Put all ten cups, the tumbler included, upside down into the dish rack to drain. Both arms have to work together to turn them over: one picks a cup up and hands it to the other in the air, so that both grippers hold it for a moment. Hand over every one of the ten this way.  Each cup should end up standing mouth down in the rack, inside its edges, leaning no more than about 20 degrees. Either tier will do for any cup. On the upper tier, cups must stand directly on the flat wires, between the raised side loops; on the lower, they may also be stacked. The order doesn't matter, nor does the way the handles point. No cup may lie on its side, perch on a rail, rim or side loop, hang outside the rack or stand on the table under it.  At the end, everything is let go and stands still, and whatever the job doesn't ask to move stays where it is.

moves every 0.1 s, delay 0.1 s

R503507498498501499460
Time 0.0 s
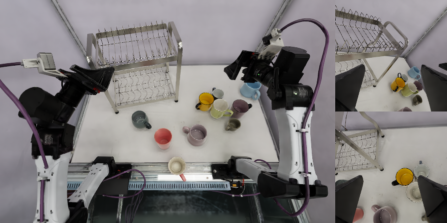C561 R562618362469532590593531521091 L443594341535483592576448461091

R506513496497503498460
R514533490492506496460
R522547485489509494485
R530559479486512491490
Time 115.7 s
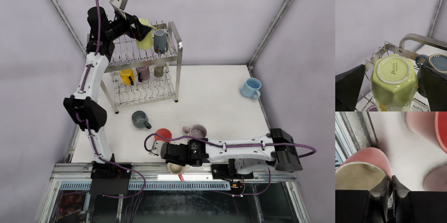C561 R505694293463590522524486596006 L467603420571494570570502429090

R500494500 L498506500496499501500
R500488500 L497503499496499500500
R500469498500499501494 L490497492496499500500
R499451497501498503494 L483489485
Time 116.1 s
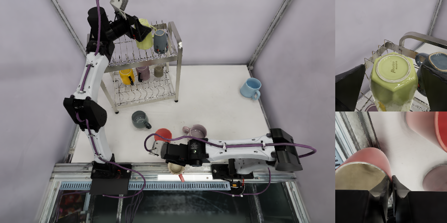C561 R505694293464591522524486596006 L467604420572495570570501428090

R498431495503492507494 L474486473
R502421494506487509494 L466482461
R505420502512478511494 L467483445502497497500
R505422512518472513494 L475485435504496496500
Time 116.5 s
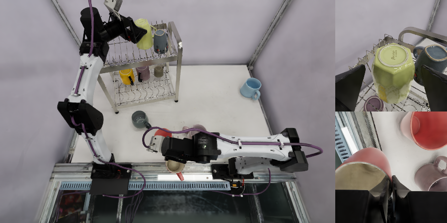C561 R502673292454586522520486597006 L461603413571497570570500429090

R500429531527468514494 L487488426506495494500
R494433545533466515494 L493485424509494492500
R486439557541467516494 L494486425511492491500
R477440562546467518494 L494487427510490490500
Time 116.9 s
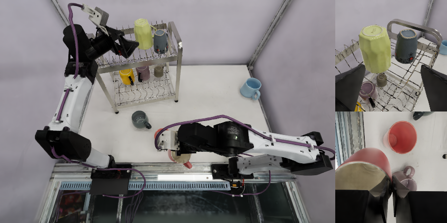C561 R505653300437574524497467594006 L456601389568492573573500431090

R470441563551468519494 L496491433506490489500
R467444563555469518494 L496496439501490488500
R466448561557473515494 L499508457486493485500
R466445558558476514494 L502522473471497483500
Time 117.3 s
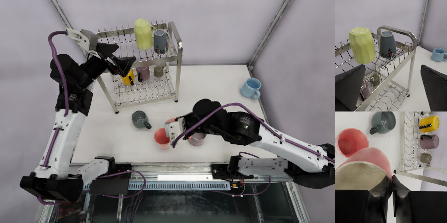C561 R503642321423554534483432571006 L457595363563479575576501435090

R469447544551480514494 L506538490455500480500
R472450532543484513494 L510549496444501479500
R476460517530488511494 L513551496438501478500
R481469509521491509494 L514549490437500477500
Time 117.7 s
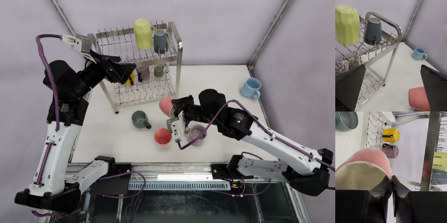C561 R497634335414534538479409535006 L460601355563496577571463440090

R485476505514493508494 L514549487436497478500
R489481504510495507494 L514548483437496479500
R490484505508497506494 L514545481437493480500
R491486505508498506494 L514544480437491482500
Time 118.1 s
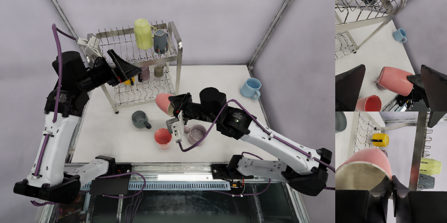C561 R496631335412530536480406529006 L464610352565522573562428468090

R492486505507498506494 L515543479437488484500
R494486504506499506494 L515542478437486486500
R496485503505499506494 L513541478439484489500
R497486501504500505494 L511539479441482491500
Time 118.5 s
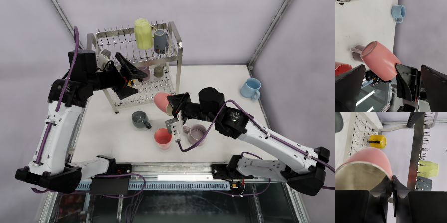C561 R494630336410527536481405524006 L470622346566552555548415523090

R499491500502500503494 L508532482452484494500
R500496500 L505525486462486497500
L501516491476490499500
L500509495485493500500
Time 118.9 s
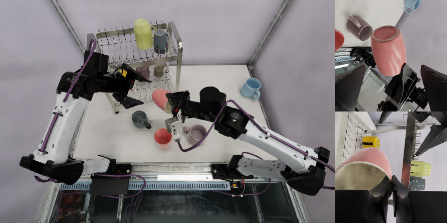C561 R493628336410523536484404522006 L472628341564567539538429559090

L499506498491495501500
L499505499494496501500
L499505500495497501500
L499505500496498502500
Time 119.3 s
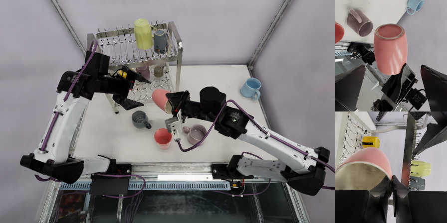C561 R493628336410523536484404522006 L472629341563568538536431563090

L499505500496499502500
L500504501497499501500
L500502500
hold
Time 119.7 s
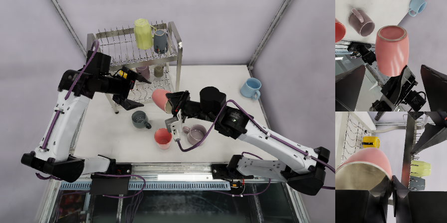C561 R493628336410523536484404522006 L472630341562570536536434566090

hold
hold
hold
R500498500
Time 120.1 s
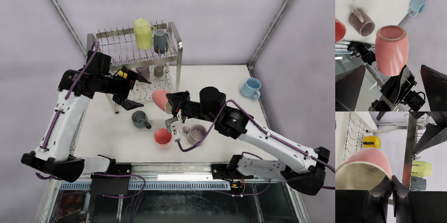C561 R493628336410524536483404523006 L472630341561570536536434566090

R500497500
R500497500
R500497500 L502504504
R500497500 L505508508499501500500
R500497500 L513516512498501501500
R500497500 L521524516497502501500
R500497500 L526529518497501501500
R500497500 L525528518
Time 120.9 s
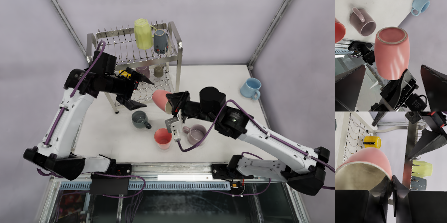C561 R493628336410524536483404523006 L476634342562572533538436567090

R500498500 L520522517
L516517515502498499500
L513514514502498499500
L512514513502498499500
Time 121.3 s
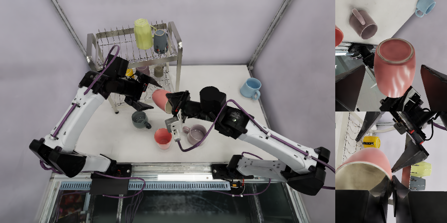C561 R493628336410524536484404522006 L482640344562573531539438568090

L510513512
L508512511
L507511510
L507511509
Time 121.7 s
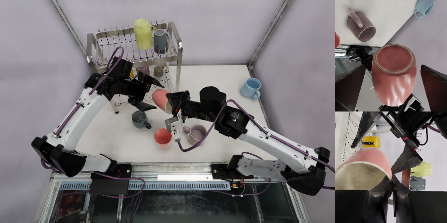C561 R493628336410524536484404522006 L485642346562572532538437567090

L507512508
L507510506499499500500
L506507505
L504506505
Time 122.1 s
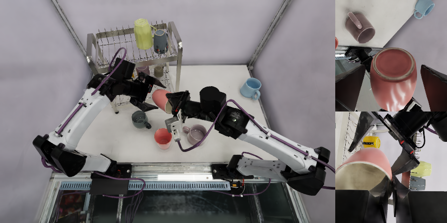C561 R493628336410524536484404522006 L486644346562572532538437568090

L503505505
L502504506500499501460
L502504505500499501460
L502504505500500501460
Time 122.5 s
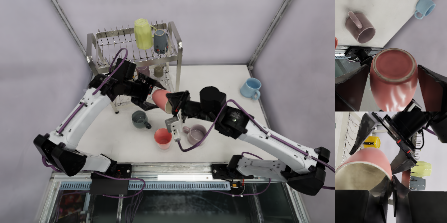C561 R493628336410524536484404523006 L487644346562572531538438568077

L501503505500500501460
L500502504500500500460
R500498500 L500501503501499500460
R499497500 L499500502
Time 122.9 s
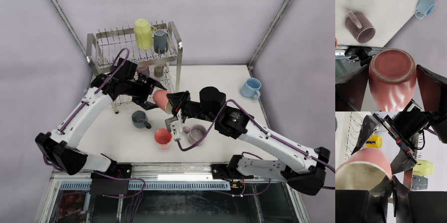C561 R494629336410525537483404524006 L487645346562572530539438569075

R499497500 L499500502
R499497499 L499500502
R498497499 L499500502
R498497499 L499500502
R499497499 L499500502
R499498499 L499501501
R499498499
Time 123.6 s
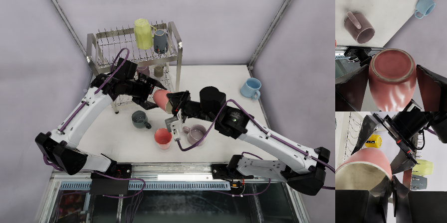C561 R494629337411525537483404523006 L488645347562572531538437568075

R499498499
R499498500 L498502500
R499498500 L498502500
L498502500
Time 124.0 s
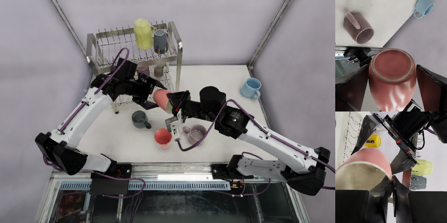C561 R494628337411525537483404523006 L488644347562571532538437568075

R499498499
R499498499 L499502499
R499498499
R499498499
hold
R500498500500500501524
R500498500500500501524
R500499500500500501521
R501506499
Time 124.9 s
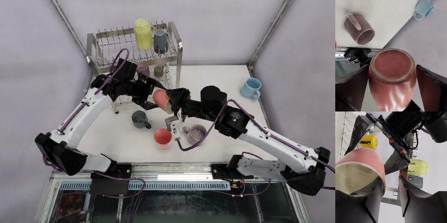C561 R494626337410521537486403521030 L487645347561572532538438568075

R501507499 L501498499
R501507499 L501498499
R501507499 L501498499
R504505495 L500498499
R508504492 L500498500
R521499479 L500498499
R533494466 L501497499
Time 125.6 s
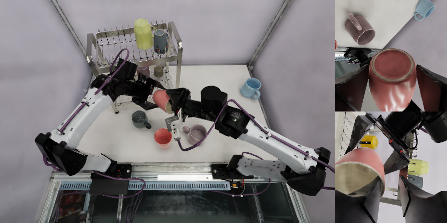C561 R495626336410521537486403521030 L487646347561573532538438569075

R536494464 L497487494508504501490
R534499470499502497500 L493478490516507503490
R520531488491504486508 L487455486530512504490
R505560501484504476508 L480432483543516504490
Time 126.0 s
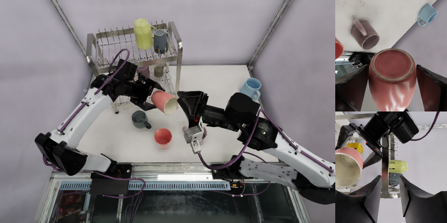C561 R505609321405505532499401512031 L484647347555576535544438565075

R495588505473503463506 L474414487553519507490
R494604501466502455500 L471406494559520509490
R496614493460500448500 L468408505560517514490
R500620485456499445500 L465416512559514519490
